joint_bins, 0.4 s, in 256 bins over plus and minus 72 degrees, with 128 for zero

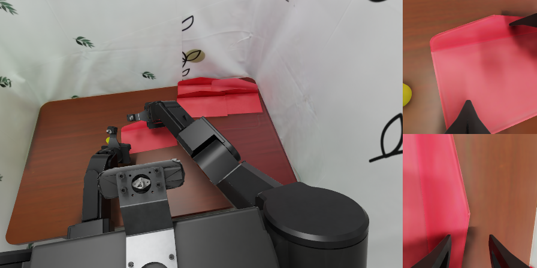R joints -46 -10 28 -40 46 45 22, 605 51 26, 53 25 -81, 84 1 55, 39. L joints 8 -2 2 83 10 -17 -45, 485 160 14, 70 -28 -66, -27 -95 12, 0. Camera -17 -46 818, 53 -10 -84, -18 -98 0

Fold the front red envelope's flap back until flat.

127 128 128 128 128 128 128 102 128 128 128 133 129 128 125 0
